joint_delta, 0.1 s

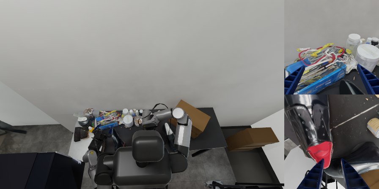R joints -108 -43 102 -109 78 -76 110, 275 -124 143, -10 -24 -97, 91 -42 2, 33. L joints 29 9 30 -131 -98 -49 -31, 340 311 195, 92 -28 -26, -29 -96 0, 102. Camera -86 12 1352, 55 -3 -84, -4 -100 1

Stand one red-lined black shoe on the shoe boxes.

R502515499507500500492501
